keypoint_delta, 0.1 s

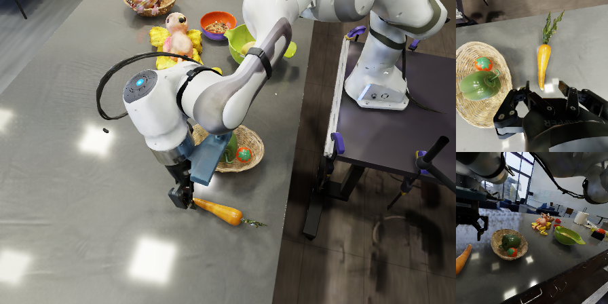R -60 740 391, 25 96 -10, -37 0 -93, 76. Camera 805, 1 82 57, 100 -1 0

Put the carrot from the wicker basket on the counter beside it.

R501436498505500511496499490
